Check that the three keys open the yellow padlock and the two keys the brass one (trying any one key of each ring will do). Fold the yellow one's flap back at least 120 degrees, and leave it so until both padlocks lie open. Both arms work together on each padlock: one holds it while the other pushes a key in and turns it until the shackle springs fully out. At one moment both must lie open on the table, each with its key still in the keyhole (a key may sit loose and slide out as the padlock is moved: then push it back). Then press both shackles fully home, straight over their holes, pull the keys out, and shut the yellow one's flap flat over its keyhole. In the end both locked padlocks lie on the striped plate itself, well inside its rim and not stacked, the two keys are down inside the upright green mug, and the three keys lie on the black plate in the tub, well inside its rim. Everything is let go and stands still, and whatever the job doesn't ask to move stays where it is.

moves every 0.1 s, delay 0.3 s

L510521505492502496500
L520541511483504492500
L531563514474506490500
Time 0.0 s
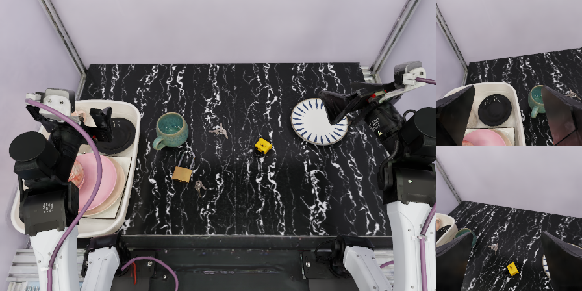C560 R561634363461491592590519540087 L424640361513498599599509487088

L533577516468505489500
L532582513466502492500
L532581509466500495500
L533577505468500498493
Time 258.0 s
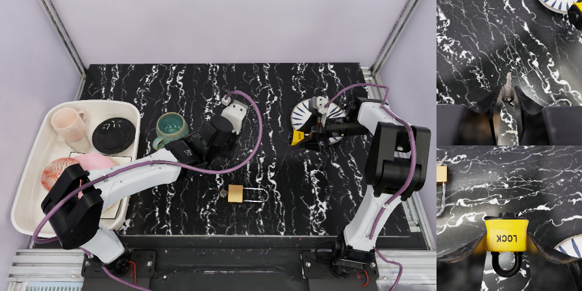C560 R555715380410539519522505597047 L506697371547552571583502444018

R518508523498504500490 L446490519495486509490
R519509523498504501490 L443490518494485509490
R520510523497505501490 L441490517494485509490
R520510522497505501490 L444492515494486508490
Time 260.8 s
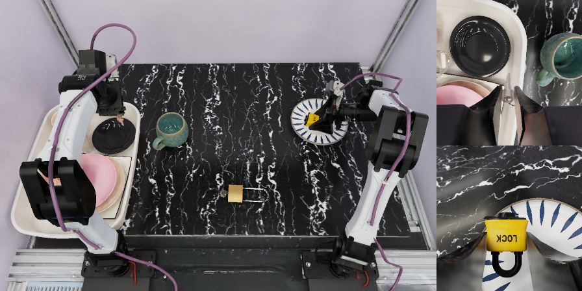C560 R573724403413538530535507593047 L420693395498584555600497508018

L466524495491495503490
L471520495492496503490
L475520495493496504490
L479521495494497504490
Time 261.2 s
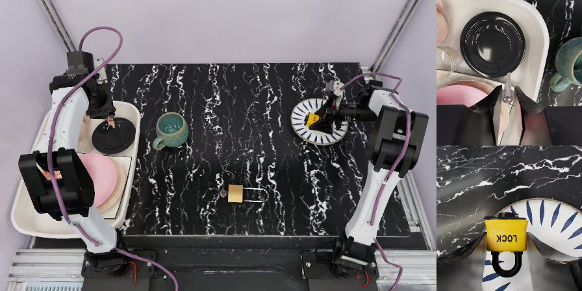C560 R573724403413538530535507593047 L413697396496586550599496514018

L480523495494497504490
L480526493493497504490
L479525493493497504490
L479525493493497504490
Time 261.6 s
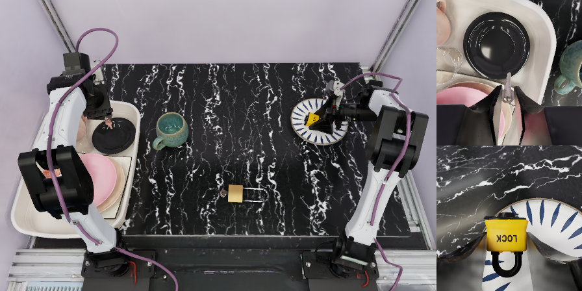C560 R573724403413538530535507593047 L411699396496586550599496515018

L479524493493497504490
L479522493493496504490
L480519493493497504490
L480518493493497504490
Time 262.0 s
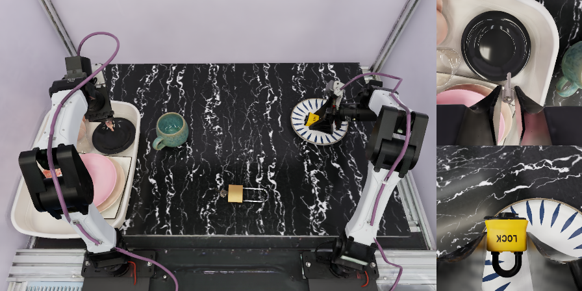C560 R573724403413538530535507593047 L411702396497587550599495514018

L480517492492496504490
L480518491492496504490
L480518491492496504490
L482515491493497504490
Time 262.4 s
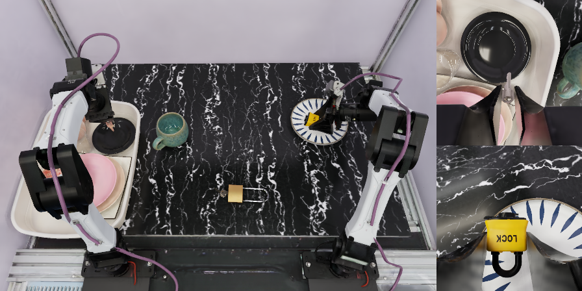C560 R573724403413538530535507593047 L411703397497586551599495514018

L488510492494498504490
L494504493496499503490
L498502495497500502490
L500501496
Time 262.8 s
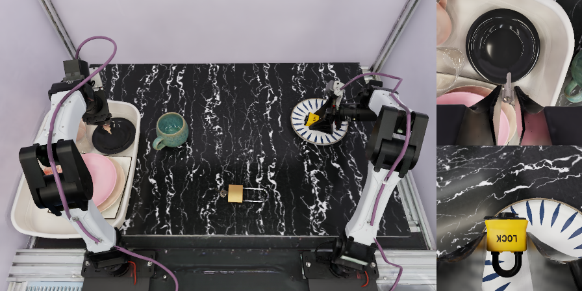C560 R573724403413538530535507593047 L407706396494588547599497517018

L501500498
hold
hold
L502499501
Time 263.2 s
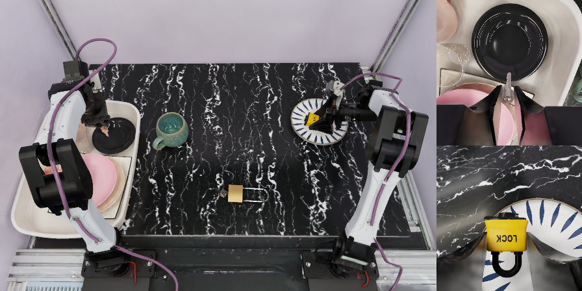C560 R573724403413538530535507593047 L405707395492589545598500517018

L501499502
L501499502
L501499502
L501498502
L501498502
L501498502
L500498502
L500498502
L500498501
L500498502
R505510501 L499511507502500499490
R509519503 L498523512
R510526504 L498534513
R511533505 L499542509
R509534505 L500543505
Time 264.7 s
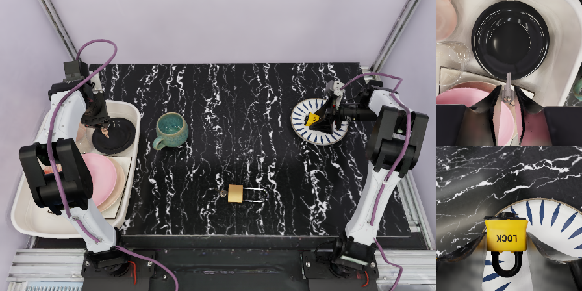C560 R573724403413538530535507593047 L405708395492589544598500517018

R506530505 L500536506
R505521506 L499525508504500500490
R504516506 L498518512504500500490
R503515504 L498514514504500500490
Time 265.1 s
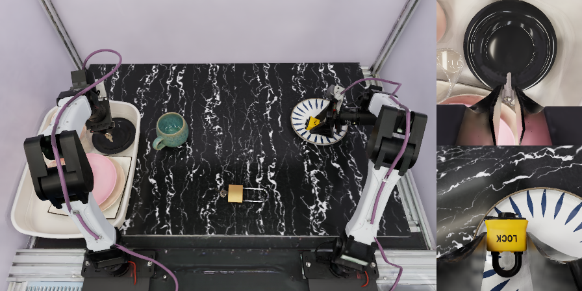C560 R575730402413538530536509593047 L405720396492590542599500517018

R503515503 L498513514503500500490
R503514503 L498510511
R503514502 L498506511
R503513502 L498504511
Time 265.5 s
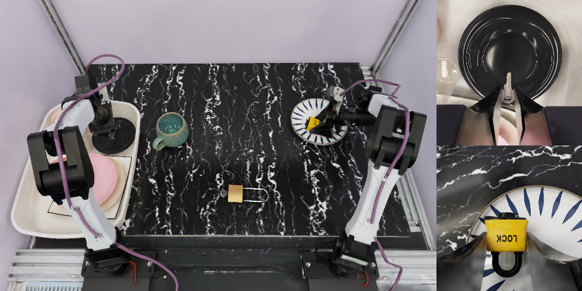C560 R575731403413538531536506593047 L405725398492590543599500517018

R503507503 L498504513503500500490
R502500503 L497502515504500500490
L497500517504499500490
L498499514504500500490
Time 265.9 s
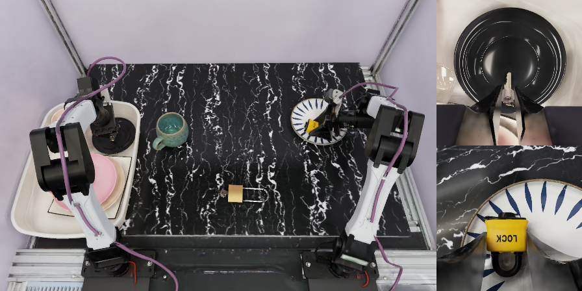C560 R576734403412538530535507593047 L405729399492590542599500517018

L498499511503500500490
L499498508
L499498507
L499498506
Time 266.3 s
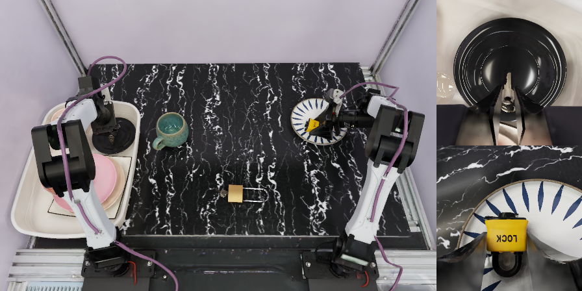C560 R576734404412538530535506593047 L404730402492590543599500517018

L499498506
L499498506
L499498505
L500497504
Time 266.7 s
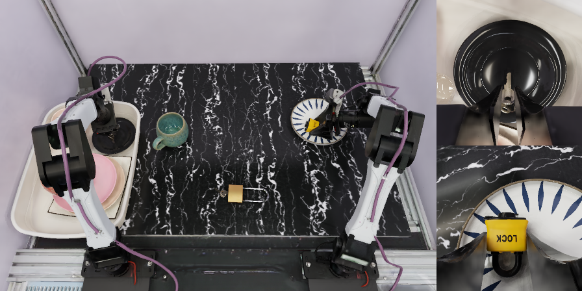C560 R576734404412538530535506593047 L404730402492590543599500517018

L500497503
L500498501
hold
hold
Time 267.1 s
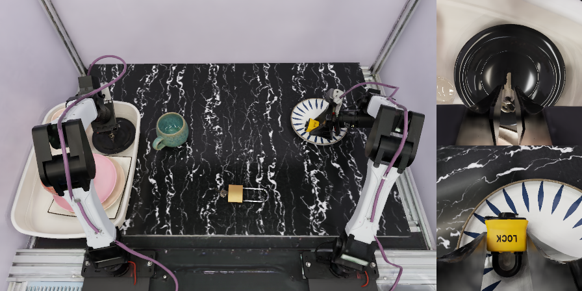C560 R576734404412538530535506593047 L404730403492589544599500517018

hold
hold
R501500500500501499514 L500499499500499500516
R501500500500501499510 L500499500500499500516
R501500500500501499510 L500499500500499500514
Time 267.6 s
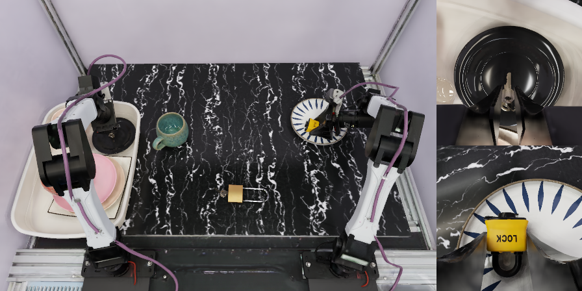C560 R576734404412538530535506593047 L404730404492589545599500517018

L500499500
R500500498 L500500499
R499500497 L500500499
R499500497 L500500500
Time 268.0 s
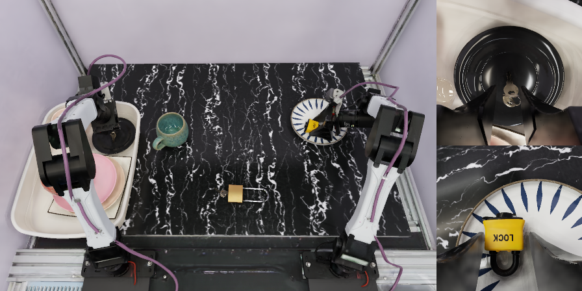C560 R576734404413538531535506593057 L404730404492589545599500517033

R500500497 L499499500
R500500498
R500500498
R499500498
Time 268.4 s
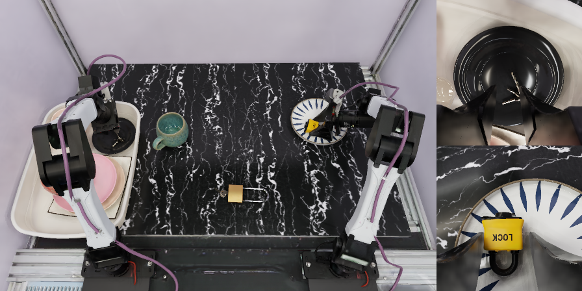C560 R576734404413538532536505593057 L404730404492589545598500518033

R499500498
R499500498
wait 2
R501487498 L500484499502501500500
R502475498 L500468498503501501500
R503463498 L501453496504501501500
R504452501 L500441494506500501500
